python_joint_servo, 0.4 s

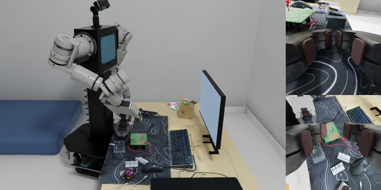R joints 152 -101 -26 -90 154 -149 49, 386 -291 259, 2 74 -67, 100 -6 -3, 50. L joints -58 -82 140 -102 -54 20 73, 219 -128 21, 28 -90 -33, -94 -33 8, 21. Camera 940 -1678 962, -32 88 -34, 94 34 0
right.servo_j([2.659, -1.766, -0.462, -1.576, 2.693, -2.604, 0.847])
right.gripper.move(0.050)
left.servo_j([-1.009, -1.424, 2.441, -1.777, -0.938, 0.347, 1.271])
left.gripper.move(0.021)

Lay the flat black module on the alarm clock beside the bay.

left.servo_j([-1.022, -1.413, 2.458, -1.768, -0.934, 0.330, 1.258])
